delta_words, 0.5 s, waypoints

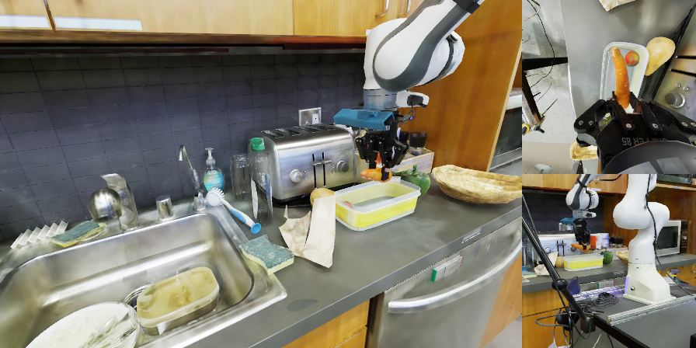R 296 241 603, 7 100 3, -47 1 88, 33. Camera 366, -2 35 94, 100 6 0

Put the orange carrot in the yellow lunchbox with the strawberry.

R left 1 down 29 away 1 tipaway 0 close 33
